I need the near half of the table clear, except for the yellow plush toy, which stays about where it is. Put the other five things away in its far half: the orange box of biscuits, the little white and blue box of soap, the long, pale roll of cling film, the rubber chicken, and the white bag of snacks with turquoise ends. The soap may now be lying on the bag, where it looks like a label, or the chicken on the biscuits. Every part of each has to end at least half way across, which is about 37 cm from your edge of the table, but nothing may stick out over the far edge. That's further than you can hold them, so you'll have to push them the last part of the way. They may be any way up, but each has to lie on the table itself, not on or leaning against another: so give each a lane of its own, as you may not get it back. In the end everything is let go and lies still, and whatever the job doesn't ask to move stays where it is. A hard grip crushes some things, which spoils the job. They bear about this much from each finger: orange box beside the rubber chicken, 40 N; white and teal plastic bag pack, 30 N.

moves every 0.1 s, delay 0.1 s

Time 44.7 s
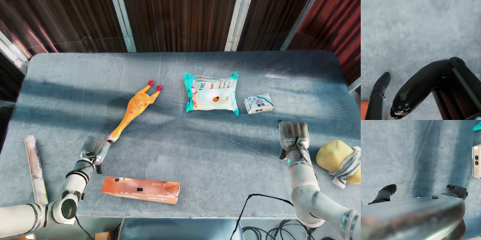C563 R580686323501600508511492599099e599606239 L424712320500600498510502599098e404607254

L505499507
L505499507
L505498508
L505499507
L504499505
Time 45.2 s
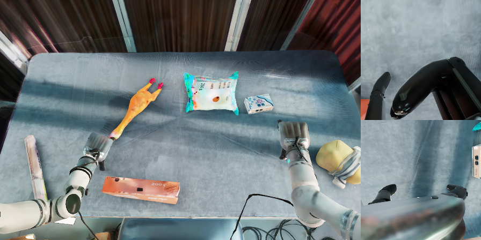C563 R580686323501600508511492599099e599606239 L426711323500600498510502599098e406608255

L503499503
L501499502
L501498502
L501498502
L501498502
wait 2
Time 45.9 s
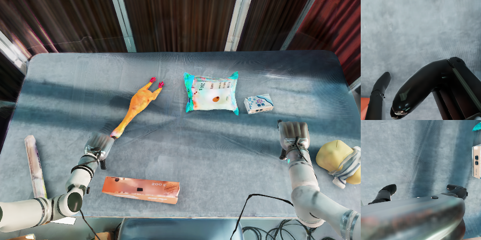C563 R580686323501600508511492599099e599606239 L426711324500600498510502599098e408608255

hold
L503500505
L506500510
L513500519502500500500
L518502525
L521502528
L522502528501500499500
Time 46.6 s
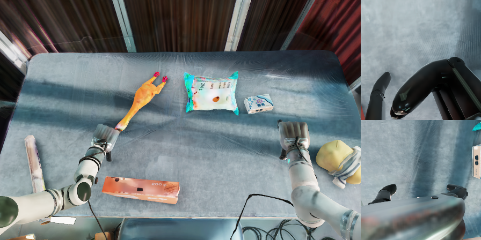C563 R580686323501600508511492599099e599606239 L432711334500600500510500600098e414611257

L521502527502500499500
L519503523
L514503516
L512502513
L510502512
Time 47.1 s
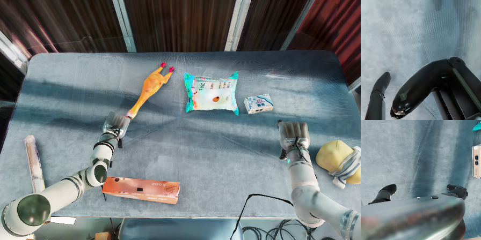C563 R580686323501600508511492599099e599606239 L440711346500600502510498600098e424617259

L510501511501501500500
L509502508
L507502506
L505502504
L504502503
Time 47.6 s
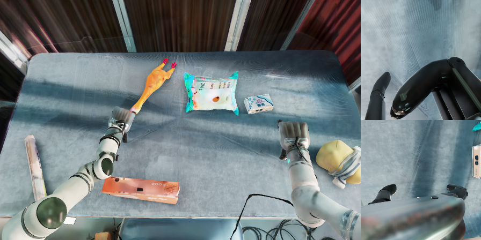C563 R580686323501600508511492599099e599606239 L443711350500600503511497599098e430621258

L505501504
L506501505
L506502505
L504502502
L502502499
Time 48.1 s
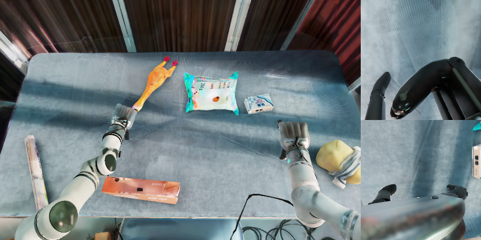C563 R580686323501600508511492599099e599606239 L445711353500600503510497599098e433623258

L501501499
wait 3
L498499496500497499500
L496496493500494499500
L489490487500488498488
L484485482500484497488
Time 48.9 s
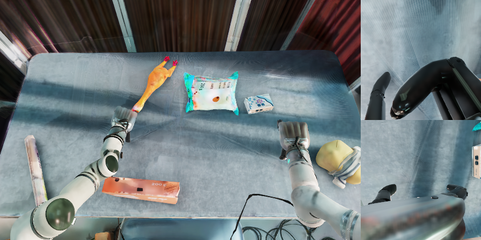C563 R580686323501600508511492599099e599606239 L444711349501600502503498600098e432619259

L480484478500482497485
L479484478501481497491
L479487476501480497493
L479491475501480497500
L478494475502480497500
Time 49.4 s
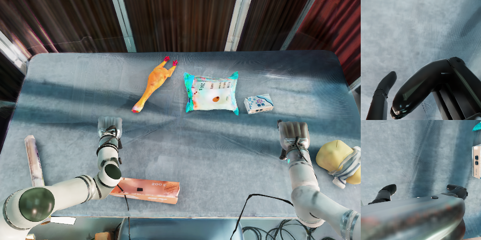C563 R580686323501600508511492599099e599606239 L435705336506600504470498595078e428609262

L477496475502481497500
L476498473501481497500
L476498473501480497500
L477498473502480497500
L476498473502481498500
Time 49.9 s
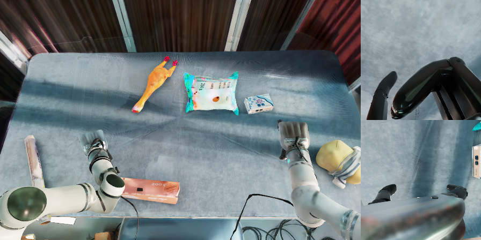C563 R580686323501600508511492599099e599606239 L424703323511599510439499579078e425608262

L476498473502481498500
L476497473502481498500
L476498473502481498500
L476498473502480498500
L477498473502480499500
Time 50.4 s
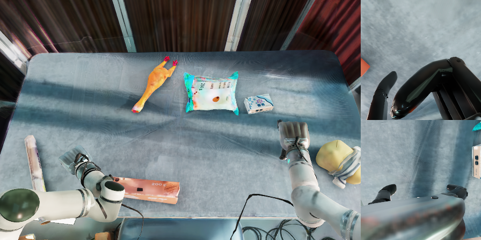C563 R580686323501600508511492599099e599606239 L412702310510598518416499555078e422609261

L477498472503481499500
L478499472503481499500
L478499471502481499500
L478498472502481499500
L477499471502481499500e485508493
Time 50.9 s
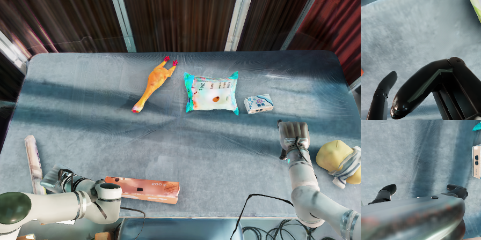C563 R580686323501600508511492599099e599606239 L401701297505597526403499523078e417611259

L477498472503481499500e484508492
L477498472503480500500
L477498472503480500500
L477498473503481500500
L478498474503482501500
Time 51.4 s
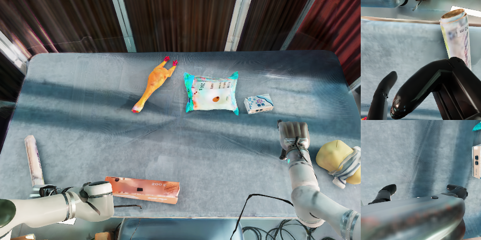C563 R580686323501600508511492599099e599606239 L390701283497595532401500489078e411614256

L481498477502484501500
L486498482501488500500
L488498486502490500500
L490499488502492501500
L491499489501493501500
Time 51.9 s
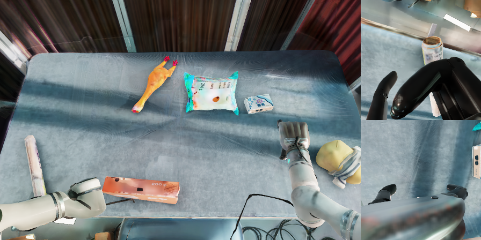C563 R580686323501600508511492599099e599606239 L383700275489593534405500469078e407615253

L493499491500494500500
L493499493500495500500
L494499495501496501500
L495499494501496501500e501495502
L495500493500495500500e500494502
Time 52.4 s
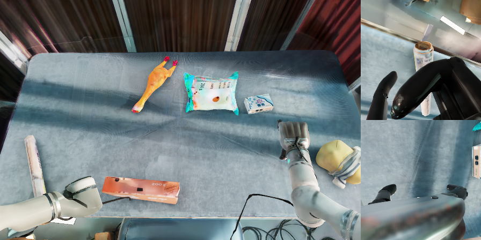C563 R580686323501600508511492599099e599606239 L381700271485593534408500461078e405615252

L494499494500496500500
L496499497
L498500498
hold
hold
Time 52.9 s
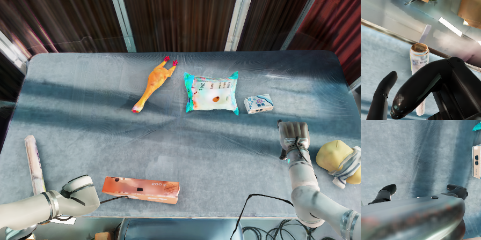C563 R580686323501600508511492599099e599606239 L379699270484593534409500458078e405614252

L499504499
L499507499
L500514500
L500520500
L501522499
L500520499
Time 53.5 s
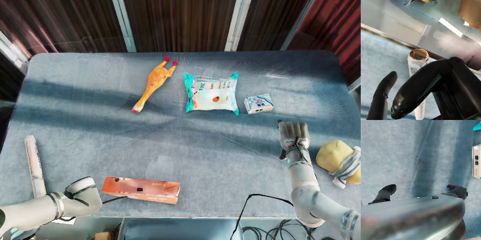C563 R580686323501600508511492599099e599606239 L379706270484593534410500457078e407618252

L500514500
L500509500
L500505500500500500460
L500502500500500500460
L500501499500501500460
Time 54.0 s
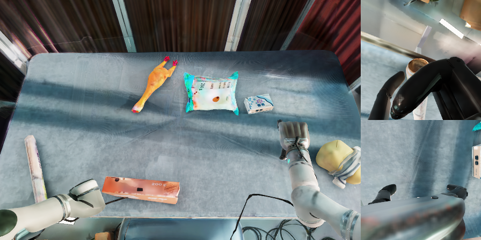C563 R580686323501600508511492599099e599606239 L379711270484593534410501457035e409622252

L500500499500501500469
L500500499499500500471
L500501500499500500471
L500501500500500500471
L501496500
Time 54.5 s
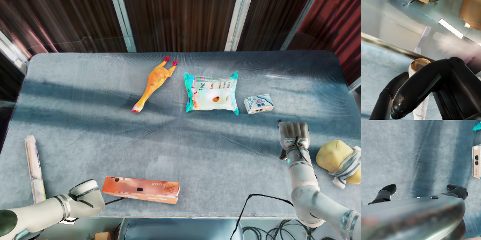C563 R580686323501600508511492599099e599606239 L379711270484593534410500457035e409621252

L501491500
L499481500
L497474501
L497477502
L498483502
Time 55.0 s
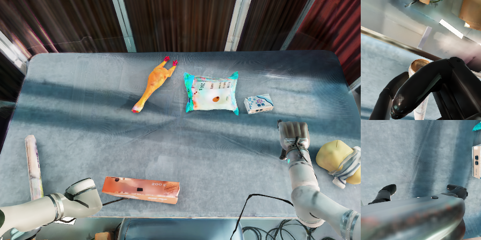C563 R580686323501600508511492599099e599606239 L379703269485593534409501458035e406617252

L499491501
L498496501
L499498501
L499498501
L499498501
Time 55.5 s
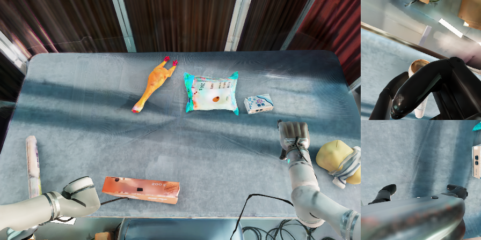C563 R580686323501600508511492599099e599606239 L380701269485593534409501458035e405615252

L499498501
L499499501
hold
hold
hold
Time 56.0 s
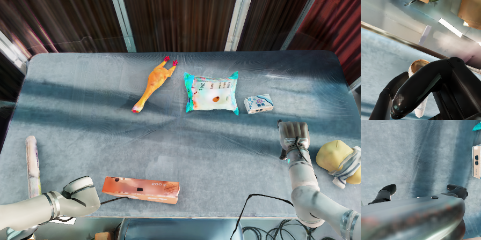C563 R580686323501600508511492599099e599606239 L379701270485593534410500457035e406614253

hold
L502500505500502500490
L504500509500504500490
L509500519500507500490
L512501525500510500490
L515502531501512500490
L515502531500513500490
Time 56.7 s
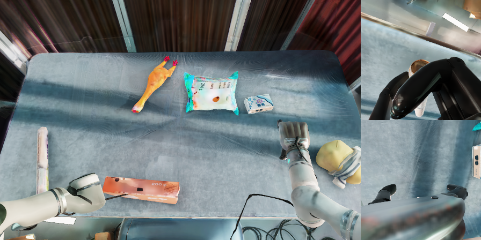C563 R580686323501600508511492599099e599606239 L384701280489593536405500470035e410614255

L516502533500513500490
L516502533500513500490
L516502532500513500490
L515502532500513500490
L515502532500513500490
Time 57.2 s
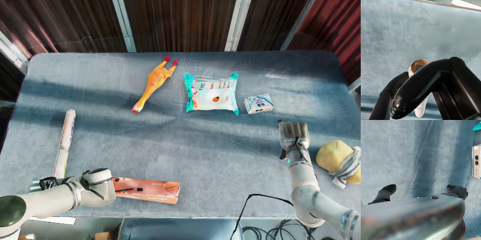C563 R580686323501600508511492599099e599606239 L391701296497593537400500492035e417614258

L516502532500513500490
L516501532500513500490
L516501533500513499490
L516502533501513499490
L516502533501513500490
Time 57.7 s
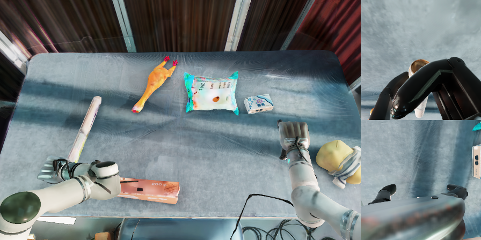C563 R580686323501600508511492599099e599606239 L399701313506593537401501514035e423614260

L516502532500513500490
L516501532500513500490
L516502532500513500490
L515503529500512500490
L511502518500508500490e503507498
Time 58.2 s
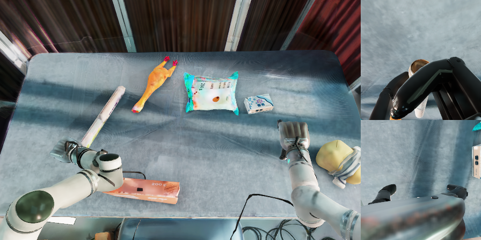C563 R580686323501600508511492599099e599606239 L407701329513593534407500536035e428615260

L508506513500506500490
L506511512500505499490
L506510509500504499490
L506511503
L504512500
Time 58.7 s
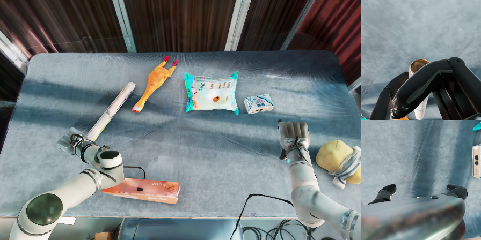C563 R580686323501600508511492599099e599606239 L409704334516593534409500542035e431620259

L503512499
L503511499
L503509500
L502509499
L502510499
